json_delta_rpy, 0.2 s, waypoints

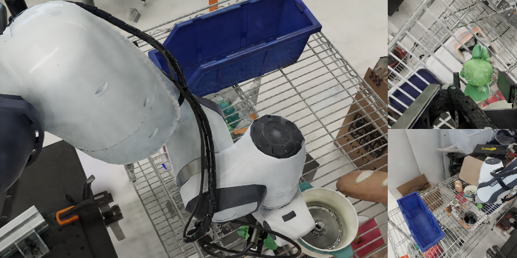R 598 -17 31, 3 -3 -100, 64 77 0, 53. Camera 365 -259 904, 20 49 -85, 92 -39 0

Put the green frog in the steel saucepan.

{"arm": {"position": {"x": 2.5, "y": 4.3, "z": -10.4}, "rotation": {"roll": 2.0, "pitch": -0.2, "yaw": -0.7}}}
